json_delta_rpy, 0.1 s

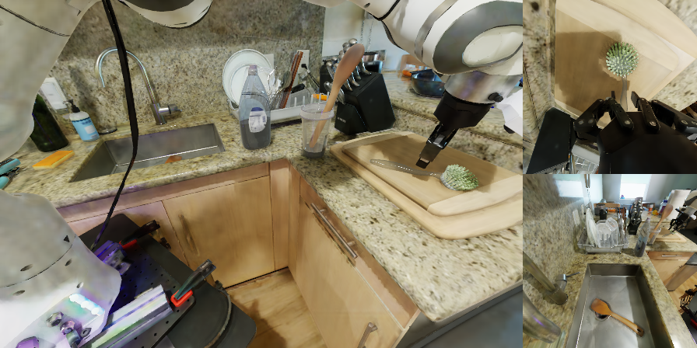R 636 -467 241, 23 14 -96, -96 19 -20, 43. Camera 53 -431 516, 65 53 -55, 59 -80 -7

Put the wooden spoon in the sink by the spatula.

{"arm": {"position": {"x": -2.1, "y": 5.0, "z": 6.6}, "rotation": {"roll": 1.6, "pitch": -0.5, "yaw": -3.9}}}
